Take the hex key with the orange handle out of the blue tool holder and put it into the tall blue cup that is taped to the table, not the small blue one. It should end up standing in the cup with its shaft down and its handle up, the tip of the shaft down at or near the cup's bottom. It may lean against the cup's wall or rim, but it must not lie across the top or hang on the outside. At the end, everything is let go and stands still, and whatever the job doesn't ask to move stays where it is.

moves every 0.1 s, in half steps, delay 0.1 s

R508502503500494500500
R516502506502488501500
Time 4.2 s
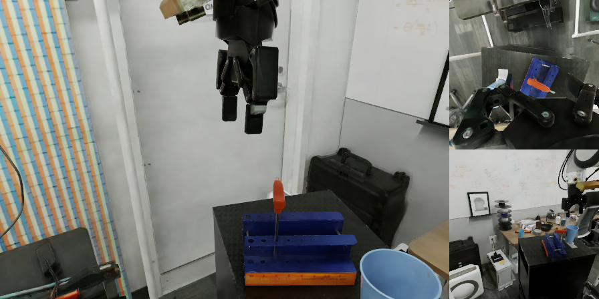C524 R502537349492598484467513594088e416427296

R528508512504472501500
R542514516507460500500
R551522517509442501500
R555530518512430501500
R555534515512422501500
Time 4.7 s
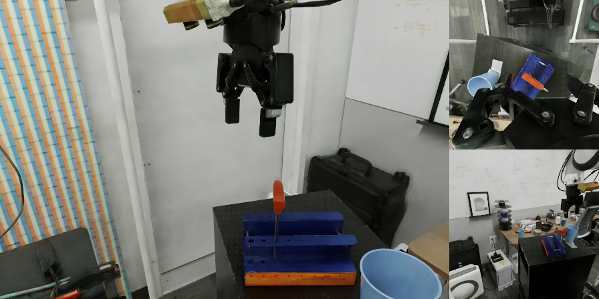C524 R507540352496599487444508583088e419427297

R550538514512418501500
R544540513512420501500
R540542512512420501500
R533542512512428501500
R526542512513434502500
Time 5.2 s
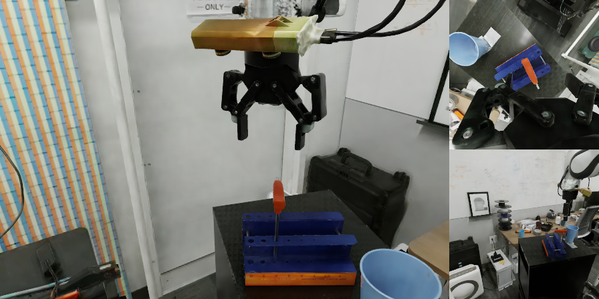C524 R515547354500600493411503546088e426428299

R517542511512442503500
R513542509511448502500
R509536508509460501500
R507532507509470501500
R503520507507480500500
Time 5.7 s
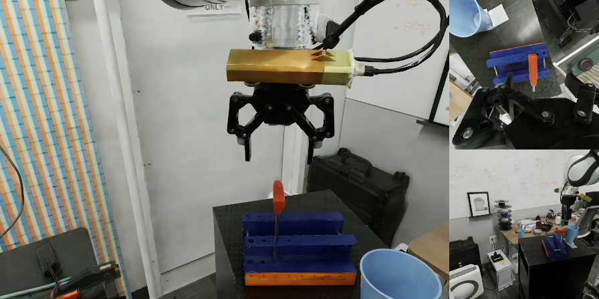C524 R518555355500600497401501516088e430429301

R501512506507490500500
R501504506506494499500
R501500506504496501500
R501500503
hold
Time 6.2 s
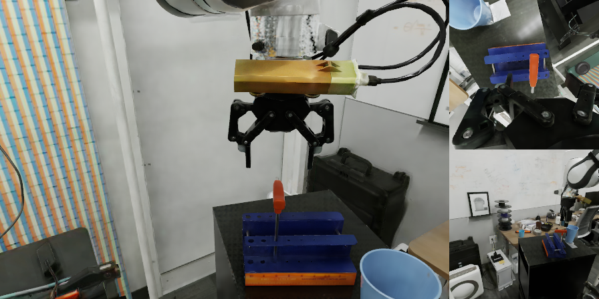C524 R518556355500600498401500512088e431429302

hold
R502512501
R502524501
R503544499
R503560499500502500500
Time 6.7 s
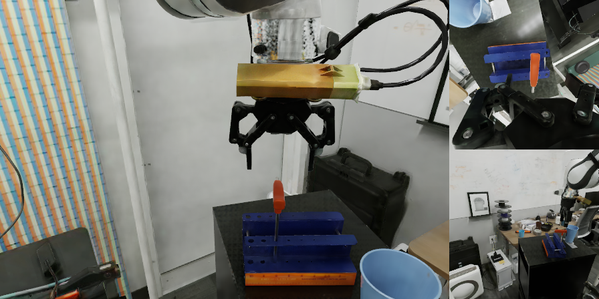C524 R518558356500600500401500511088e433429303

R503564499
R502560501
R502546501
R502536501
R502520501
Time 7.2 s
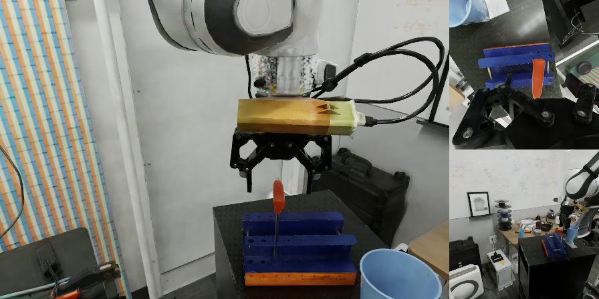C524 R518568356500600500401500512088e438431305

R502510501
hold
hold
hold
R502500501500502500460
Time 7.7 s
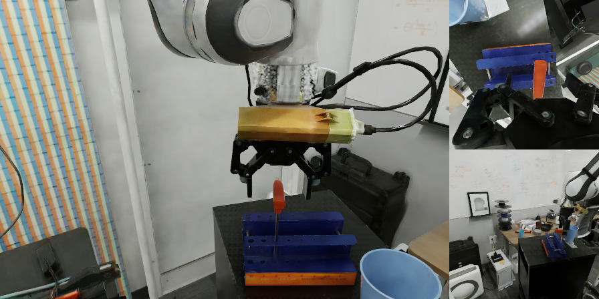C524 R518570356500600500401500512088e439432306

R502500501500502500460
R500500500500502500460
R500500500500502500460
R500500500500502500460
R500500500500500500460
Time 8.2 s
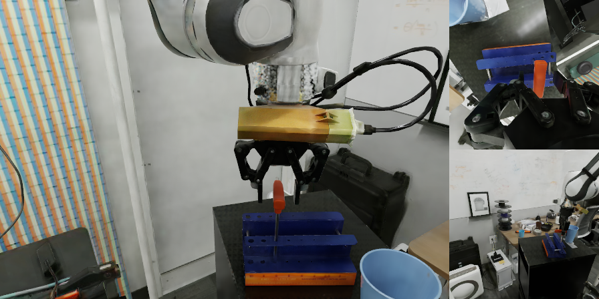C524 R518570356500600500401500512044e439432306

R500500500500500500460
R500500500500500500466
R500500500500500500476
R500500500500500500481
R500500500500500500481
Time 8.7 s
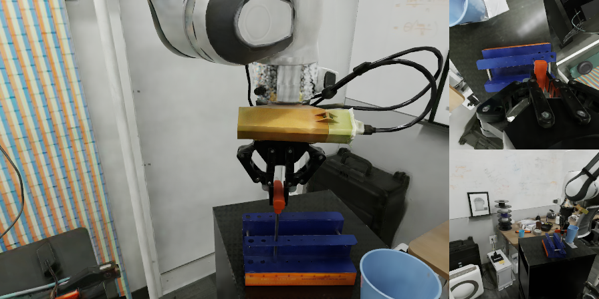C524 R518570356500600500401500512019e438431306

R500500500500500500481
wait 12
R500488500
R498474499
R498450499
R497426501
R496404499
R494394498
R494392498
R491394499
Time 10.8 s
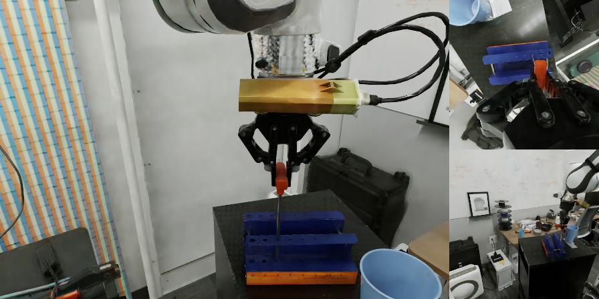C524 R519558356501600500401501512019e433429303

R489388498
R489380498
R514372478
R538368461497500505490
R576394433492500504490
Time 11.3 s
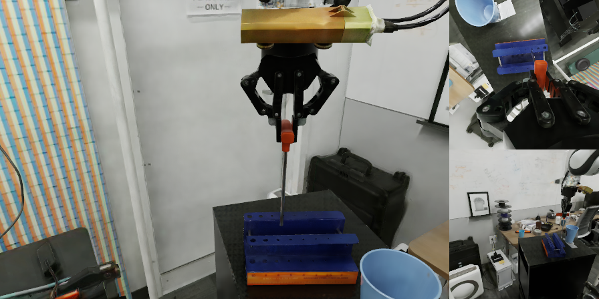C524 R522538356502600500401502513019e427428299

R604422413488498507490
R624458398484496506490
R635486395482494509490
R624508408484494509490
R612518419487494508490
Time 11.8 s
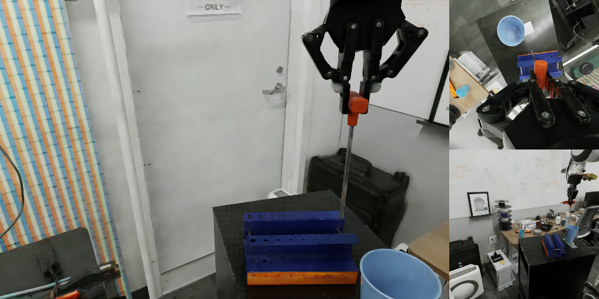C524 R543528338502600495401503515019e433429299

R582522442490494508490
R555520457491494506490
R528510476491494506490
R513500487494494506490
R506492492495494504490
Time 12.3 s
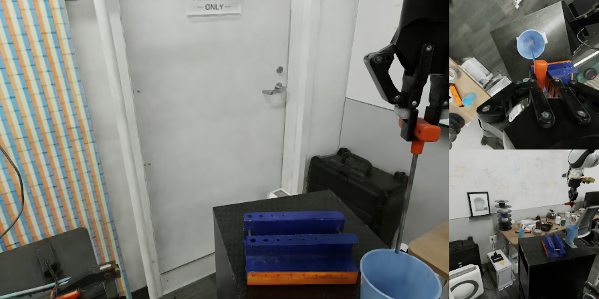C524 R553533331500600492401501515019e443432301

R502488489495494504490
R499490490495494504490
R498490489495494504490
R499492490495494504490
R500496493
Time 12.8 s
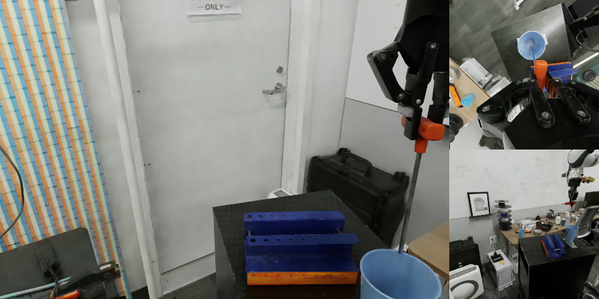C524 R554532330499600491401500513019e444432302

hold
hold
hold
hold
hold
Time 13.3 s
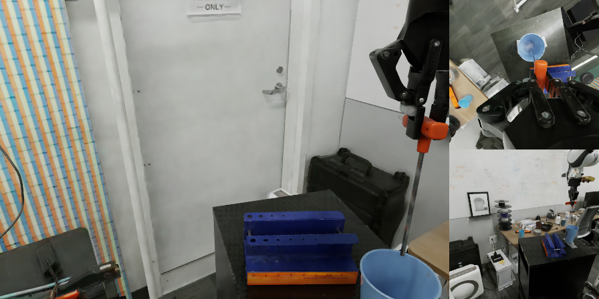C524 R554532330499599490401500511019e445433302

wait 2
R497512501
R497524501
R496558499
R496590499
R497620501
R497638501
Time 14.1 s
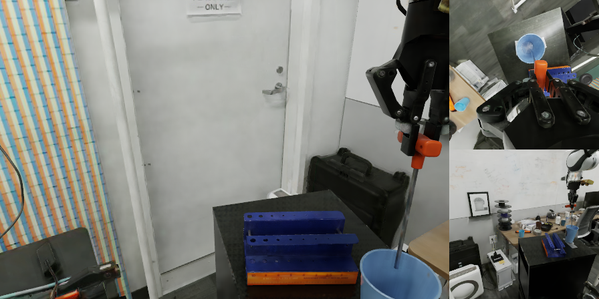C524 R553541330497599489401498511019e448434303

R497632501
R498620499503502495490
R500594500503504495490
R503574499502504494490
R503554499503504492490
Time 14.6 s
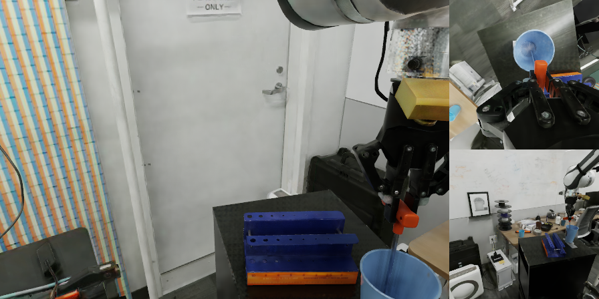C524 R552563330496599488401497510019e455438306

R502542501503506492490
R500532500504506493490
R500526500503506495490
R501518498503506495490
R501512498503506495490
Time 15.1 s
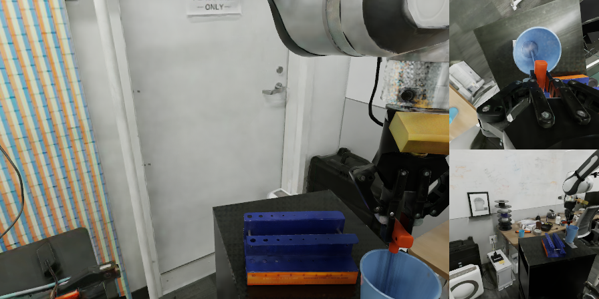C524 R553569330496599488401497510019e458440307

R501506498504506493490
R500504500504506493490
R500504500504506493490
R500504500503506495490
R496504499502504497490
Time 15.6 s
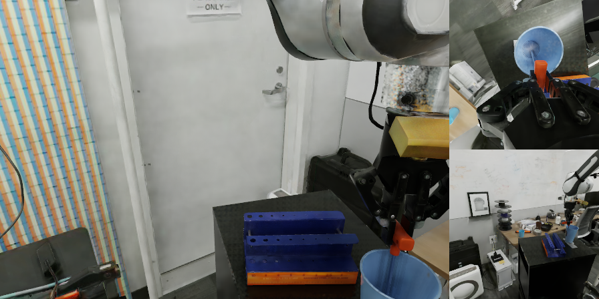C524 R553569330498599489401499511019e458440307

R494500501
R493502503
R493500503501500498540
R493500503501500498540
R495502504500500500540
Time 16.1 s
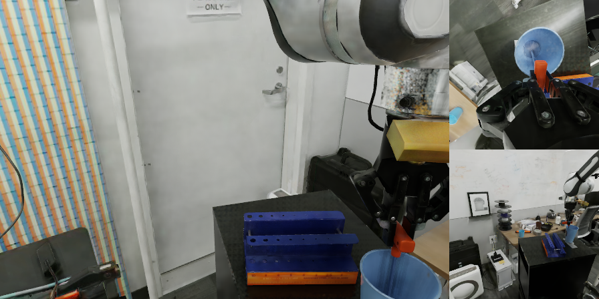C524 R553570330499600490401500512028e458440307

R497498501500500500540
R501492498500500500540
R504492498500500500540
R502494497500500500531
R501496498500500500522
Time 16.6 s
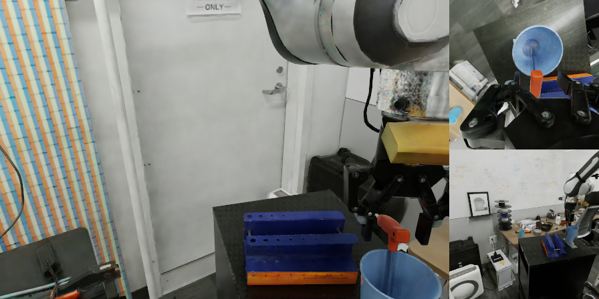C524 R553570330499600490401500512076e458440307

R501498498499500502512
hold
hold
hold
hold
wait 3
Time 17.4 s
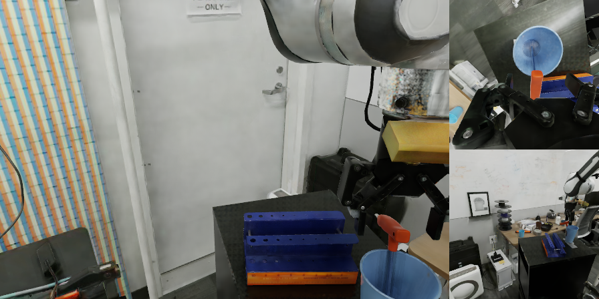C524 R552569330499600490401500513088e457440306

hold
hold
hold
hold
hold
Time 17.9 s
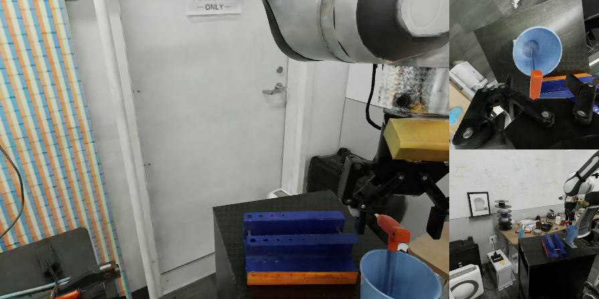C524 R553569330498599490401500513088e457439306

R502492501
R501480503
R501448506
R500418507
R497394508
R493382510
R492402509
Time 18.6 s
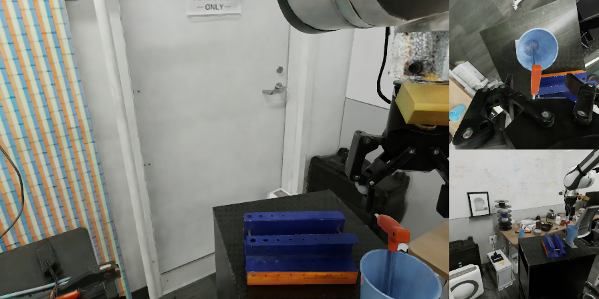C524 R554556330498599490401499513088e454437305

R490426508
R489460505
R491484503
R492496504
R492500504
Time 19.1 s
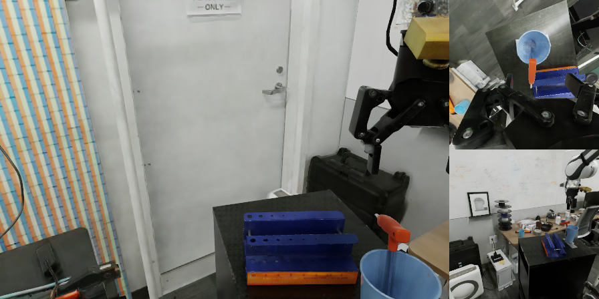C524 R554547331498599490401500513088e449435304

R494500506
R494500506
R495500504
R494500501
R496500499
R496500499
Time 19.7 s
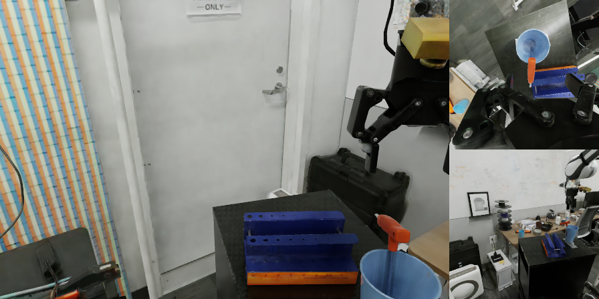C524 R553547331498599490401499513088e449435304

hold
hold
hold
hold
hold
hold
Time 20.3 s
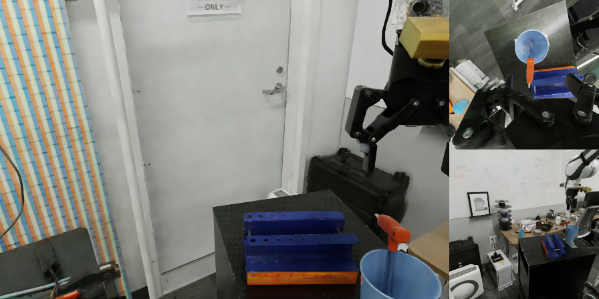C524 R553547331498599490401499512088e449435304

hold
hold
hold
hold
hold
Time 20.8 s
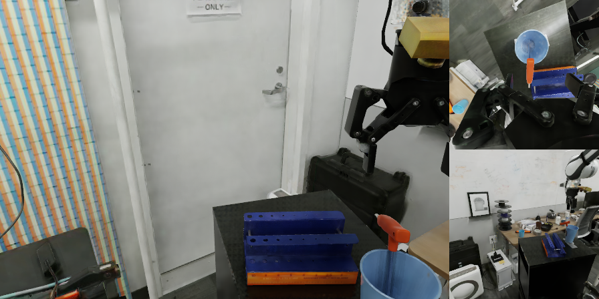C524 R553547331498599490401499512088e448435303

hold
hold
hold
hold
hold
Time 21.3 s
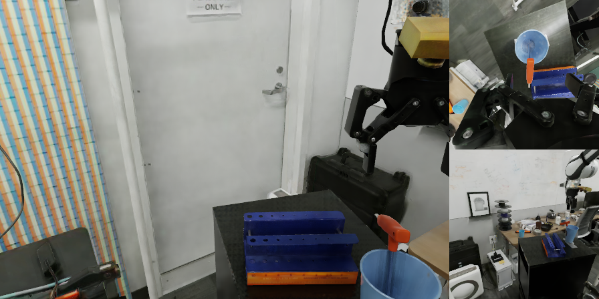C524 R553547331498599490401499512088e448435303

hold
hold
hold
hold
hold
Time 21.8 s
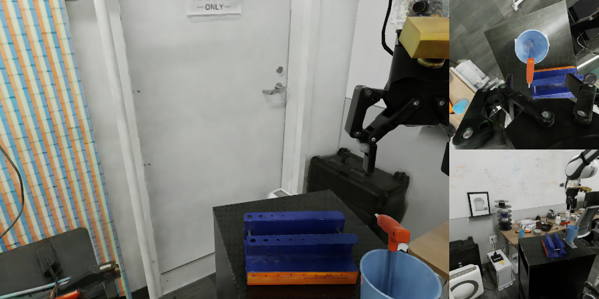C524 R553547331498599490401500512088e448435303

done
